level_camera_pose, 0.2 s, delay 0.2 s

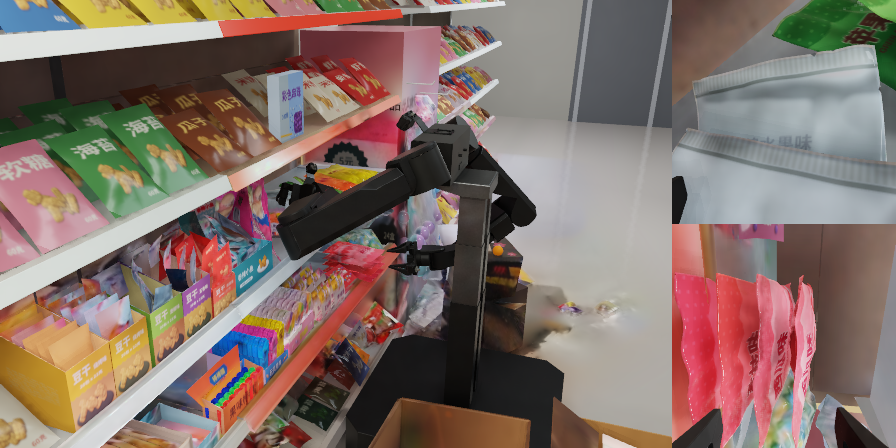R 191 857 1996, -95 14 27, -13 -99 4, 56. L -131 593 1821, -53 38 76, 84 38 39, 99. Camera 644, 0 34 94, 100 0 0
R548714749405514527487401504056 L467648705447538576584538539099

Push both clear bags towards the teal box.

L462652698431541559572535560100
